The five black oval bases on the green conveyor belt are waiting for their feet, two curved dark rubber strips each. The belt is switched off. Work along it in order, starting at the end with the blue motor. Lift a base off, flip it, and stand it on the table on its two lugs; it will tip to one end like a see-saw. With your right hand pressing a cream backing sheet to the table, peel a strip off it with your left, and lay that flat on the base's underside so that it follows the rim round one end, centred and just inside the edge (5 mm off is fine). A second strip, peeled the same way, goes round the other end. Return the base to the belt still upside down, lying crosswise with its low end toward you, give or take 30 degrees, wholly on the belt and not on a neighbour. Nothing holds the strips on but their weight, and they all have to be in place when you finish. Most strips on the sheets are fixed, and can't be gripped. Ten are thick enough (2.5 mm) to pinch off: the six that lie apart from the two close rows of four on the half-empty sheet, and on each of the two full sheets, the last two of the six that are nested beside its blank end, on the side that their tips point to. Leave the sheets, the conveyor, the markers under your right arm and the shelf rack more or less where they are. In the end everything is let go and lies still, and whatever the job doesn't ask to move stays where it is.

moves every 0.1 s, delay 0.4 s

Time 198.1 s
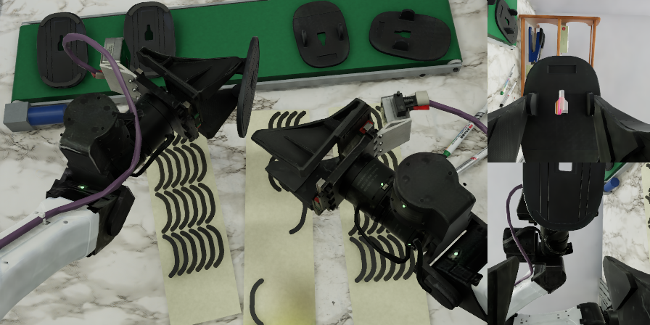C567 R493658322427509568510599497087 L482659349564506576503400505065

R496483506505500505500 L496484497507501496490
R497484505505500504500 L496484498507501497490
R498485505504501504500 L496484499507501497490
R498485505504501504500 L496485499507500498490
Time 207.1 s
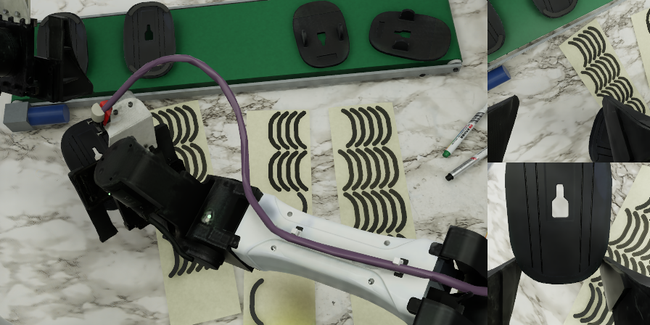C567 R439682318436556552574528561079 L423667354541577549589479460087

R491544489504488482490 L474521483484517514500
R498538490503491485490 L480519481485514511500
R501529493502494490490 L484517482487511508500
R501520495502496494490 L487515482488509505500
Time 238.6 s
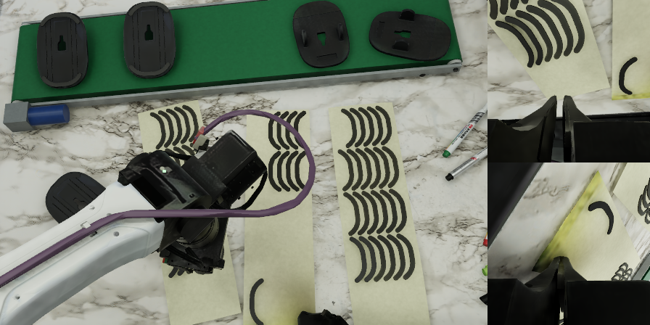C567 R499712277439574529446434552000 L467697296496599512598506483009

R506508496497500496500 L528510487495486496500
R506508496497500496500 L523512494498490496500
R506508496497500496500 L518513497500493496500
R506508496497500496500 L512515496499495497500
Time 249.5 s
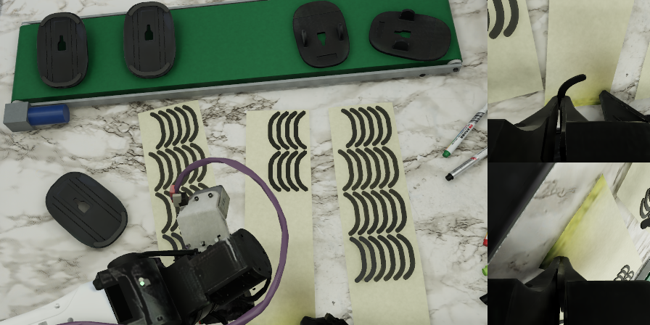C567 R500712275438574526444435552000 L481699288523589540595471510005

R504455519495512500500 L473494500495510510495
R513468524491518498500 L473492501494511510495
R515472530488523498500 L469490506494512510495
R510469533487526502500 L466490508494512511495
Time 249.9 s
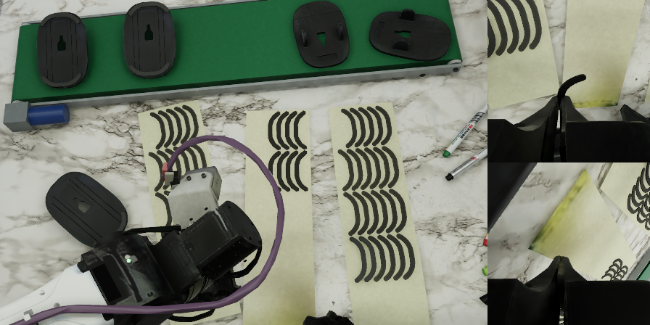C567 R500702274440576524443438554000 L475695293516590540598480506005

R509474532487527503500 L465493507493514511495
R511480531486528503500 L465495506492515511495
R510480530487528503500 L466496506492515511495
R509478531488529504500 L467496507492515511495
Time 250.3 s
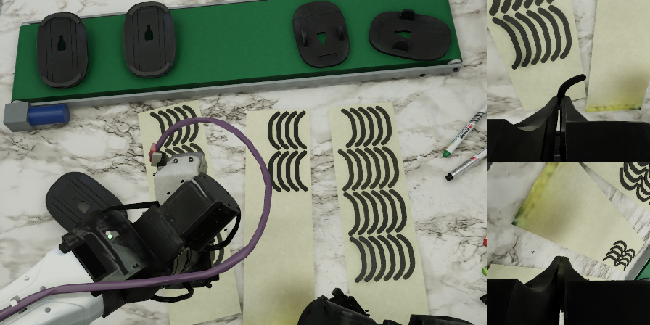C567 R503695279447581525449446567000 L467693297509592538599490501005

R507477532489529505500 L468495507492515510495
R507477533490529505500 L468495508492515510495
R508478533490529505500 L468494509492515509495
R508478533491529505500 L469494509492515509495
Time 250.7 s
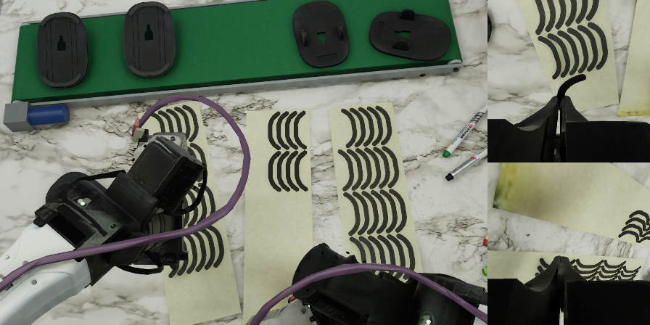C567 R508694287455586525467458585000 L456692303502594535600500494005

R509477533492530505500 L469494509492515508495
R509477533492530505500 L470495510492514508495
R509477533493531504500 L469495510492514508495
R509477534494531504500 L469495511492514508495
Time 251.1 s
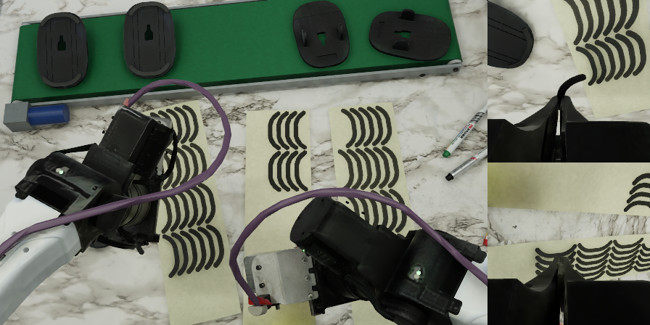C567 R511692295461589525491470595000 L445691308494595531598511485005

R510478534494531504500 L469495511492514508495
R512478534495531504500 L468494512492514509495
R513478534496531504500 L469496512492513509495
R512477534496531504500 L469498512492512508495
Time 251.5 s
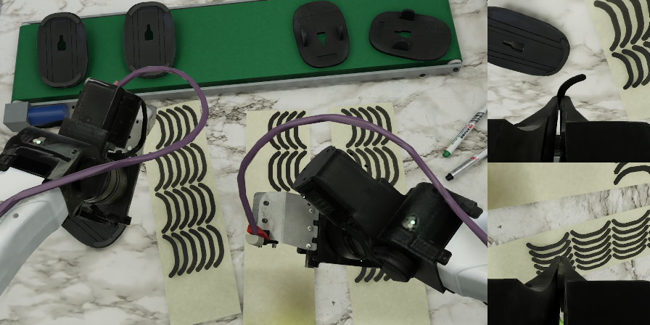C567 R514691302467591524517480597000 L435690314489596527595518476005

R512477534497532503500 L469499511493512508495
R513478535497532503500 L469499512493511508495
R514478535498532502500 L475503511495510506495
R516479535499533502500 L481506512496509504495
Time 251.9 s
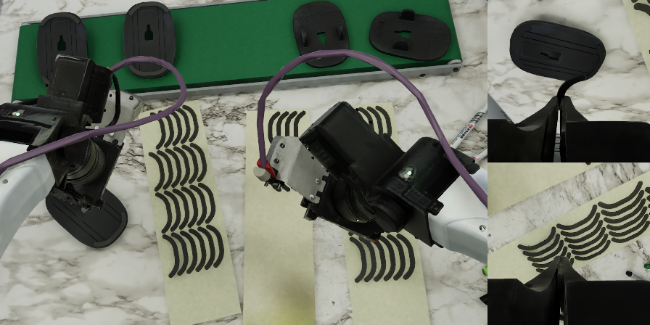C567 R517689310473593524543489590000 L425690320483596524591524466005

R516478534500531501500 L486510510497507503495
R516479531501529501500 L489510509498506502495
R514480527503524500500 L492509508499504501495
R513481524504521500500 L495509505499503500495
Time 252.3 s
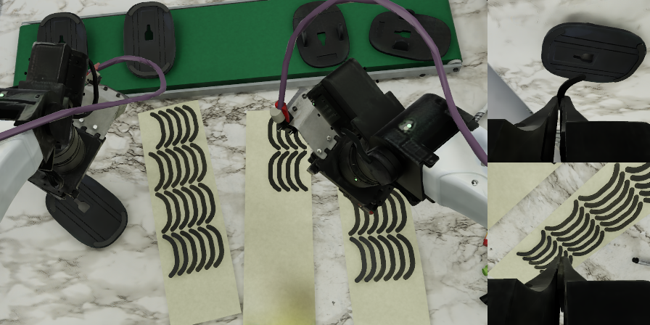C567 R519687318478595523566497575000 L416691323477596519586529458005

R512481522504518500500 L497509502
R512480523505517500500 L499510500
R511481522506514500500 L500509498
R511481521506513499500 L500511496
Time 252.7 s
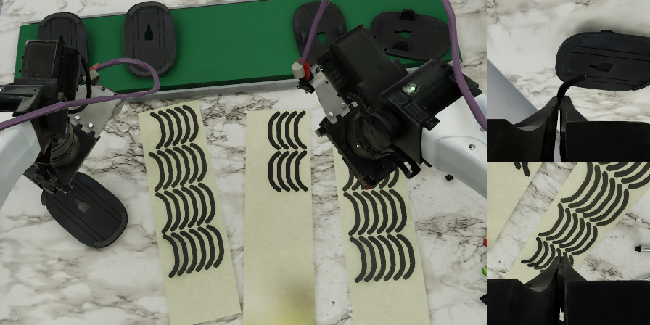C567 R521686324483596523581501558000 L412694326475595519583531454005

R511482520506512499500 L500513495
R511481522506512499500 L500514495
R511482520506510499500 L501512495
R510482518507508499500 L502508495
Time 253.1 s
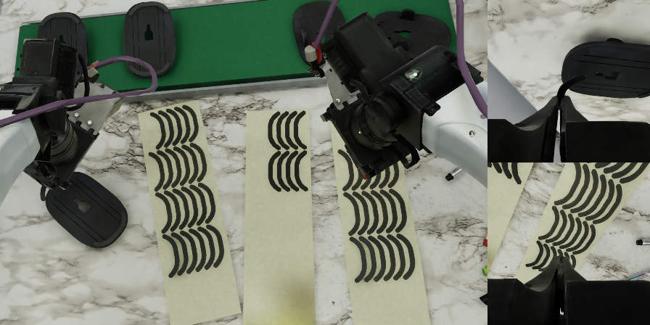C567 R522686326485596523587502548000 L411695328475595520582532453005

R509482516507506499500 L502506495
R509482515507505499500 L502505494
R509482515507505499500 L502505493
R509482515508504499500 L502505493
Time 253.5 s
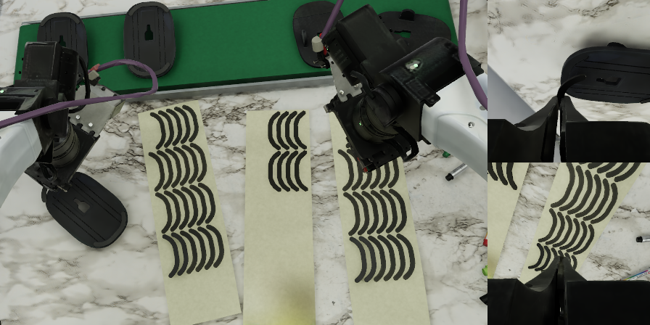C567 R523686328486596522590503543000 L410697328475595520582532453005

R507484514507504499500 L502505494
R505488509505503499500 L502503495
R502491504504501500500 L502502497
R501494501 L502502498
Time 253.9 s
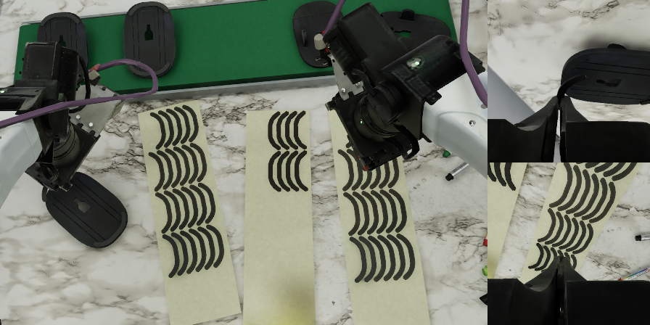C567 R524685328487596523591502541000 L410697328475595520582531453005

R501497499 L501501498
R500497499
R500497499
R500498499
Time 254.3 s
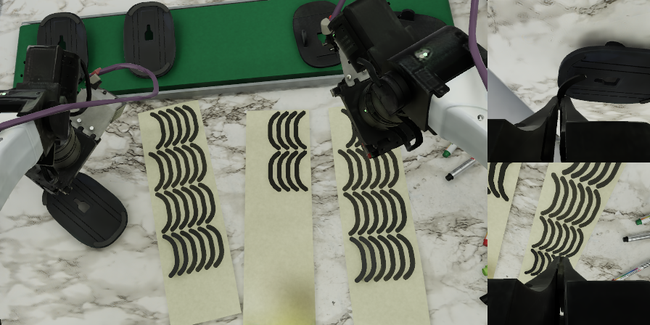C567 R525682332489595528592499538000 L410698327475595519582531452005

hold
R500502499
R500503499
R500504499
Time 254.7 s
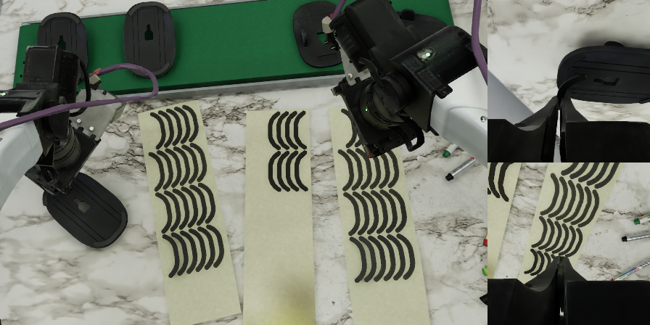C567 R525681332489595529592499538000 L410698327476595519582530452005

R500504499
R499503499
hold
R498500501
hold
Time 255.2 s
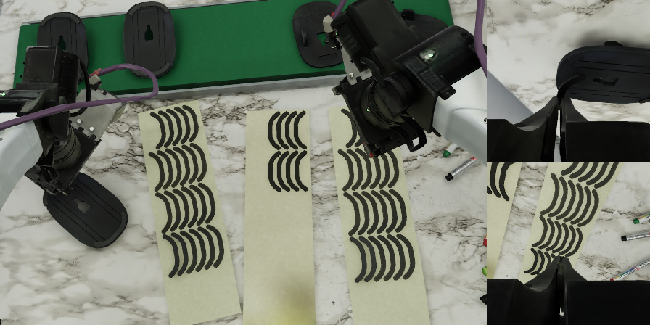C567 R525681331489595530592499538000 L410698327476595518582530452005

hold
hold
hold
L500502502501499500495
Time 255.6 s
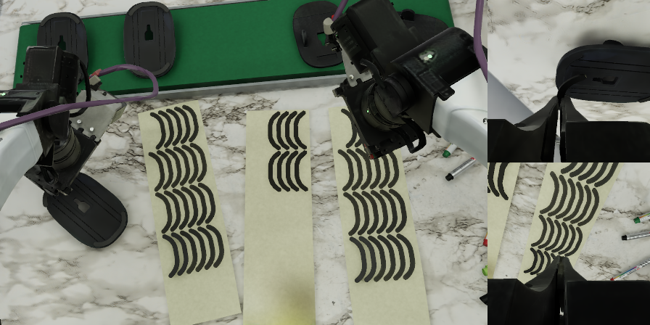C567 R526681331489595529592499538000 L410698327476595518582530452005

L500505504502499500495
L500505504
L500506506503498500495
L499507509504498500495
L499508510504498500495
L498508510503499500495
L499506510503499500495
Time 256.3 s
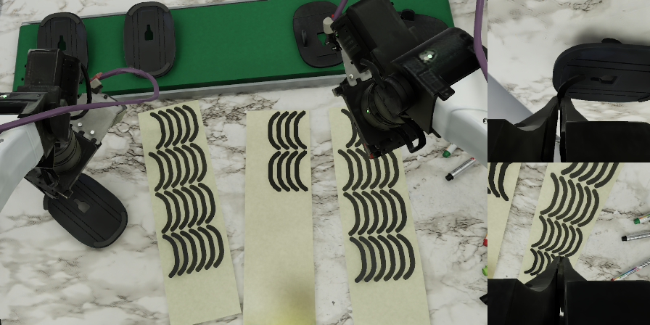C567 R525681331489595530592499538000 L410699326476596517582529452005

L499505510504499500495
L499503509504499500495
L499502508504499500495
L500501508503499500495
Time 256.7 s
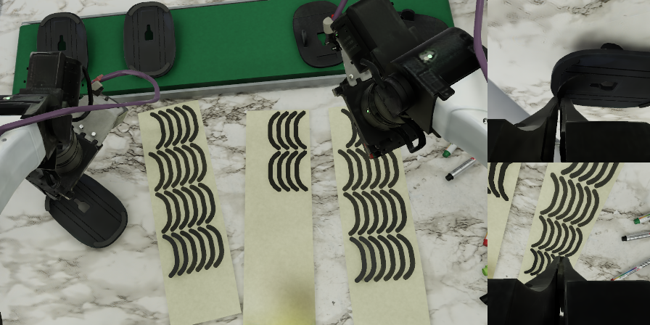C567 R525681331489595530592499538000 L410702326476596517583529452005

L500501508503499500495
L500501507503499500495
L500501507503499500495
L500500507503499500495
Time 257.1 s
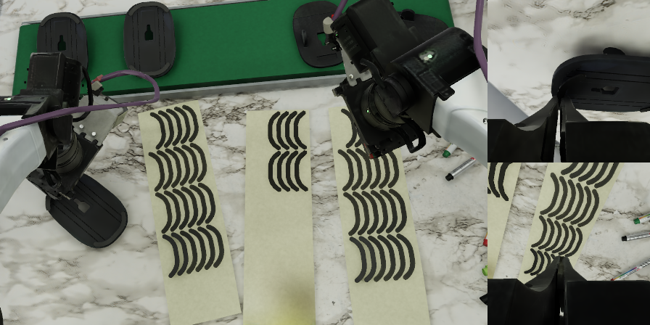C567 R525681331489595530592499538000 L410702327476596517583530452005

L500500505
L500500503
hold
hold
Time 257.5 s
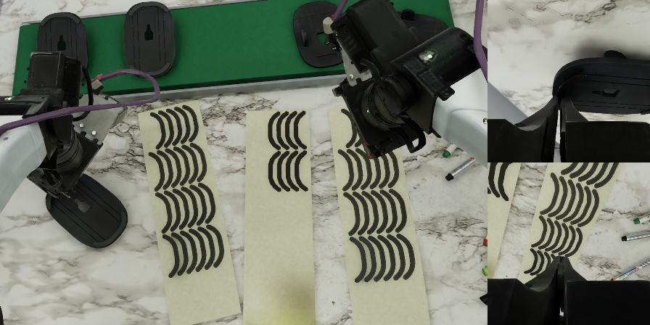C567 R525681331489595530592499538000 L410703328476595518583530453005

hold
hold
L500499500500500500514
L500499500500500500505
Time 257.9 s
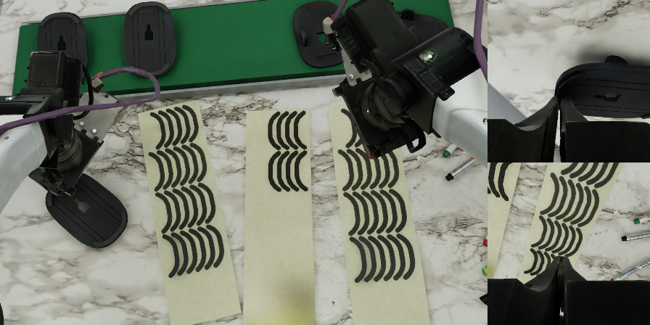C567 R525681331489595530592499538000 L410703329476595519583530453005

hold
L500499500500500500495
L500496501502500500500
L500493501
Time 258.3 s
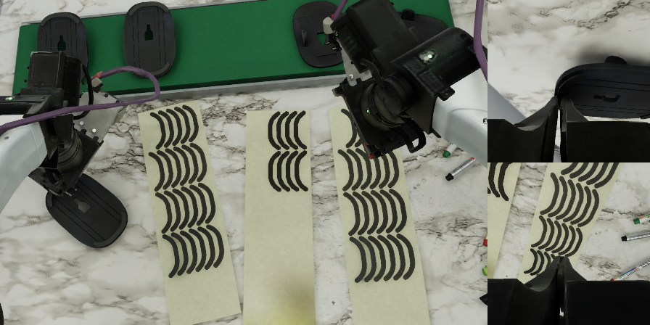C567 R525681331489595530592499538000 L410703329476595519583530454010

L500488502505500500500
L500483503507500500500
L500475503505500500500
L500467502504500500500
L502459499501498500500
L505453496500495500500
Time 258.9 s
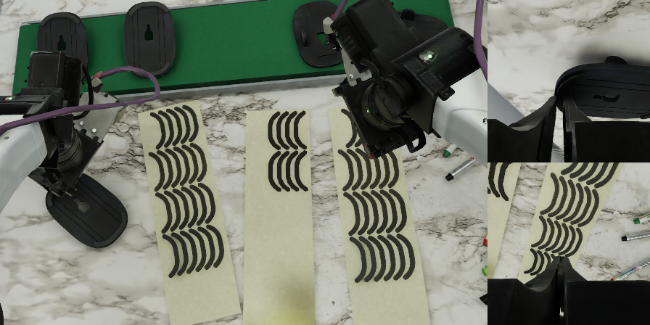C567 R525681331489595530592499538000 L410703329476595520583531454009

L507459490502488500500
L510469485504483500500
L511481481506479500500
L512487482508477500500
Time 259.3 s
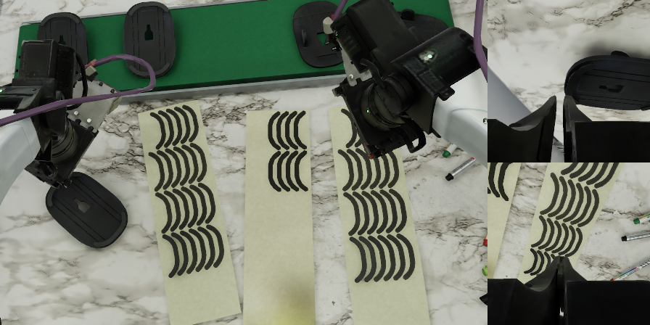C567 R525681331489595530592499538000 L410696331476594522584532456009

L511491485511475500500
L510494484512474500500
L510498484512474500500
L510499486513474500500
